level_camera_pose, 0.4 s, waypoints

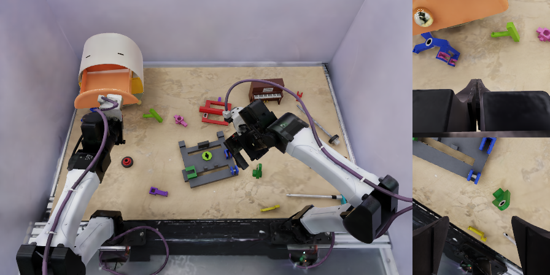R 136 786 376, -27 91 30, 75 1 66, 84. L -289 775 472, -1 47 88, 99 11 -5, 0. Camera 966, 0 87 49, 100 0 0
R534697344473591530575501566084 L428694368499547588599511495000

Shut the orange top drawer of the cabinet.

R534697344473591530575501566083 L424688380490535593599499511000
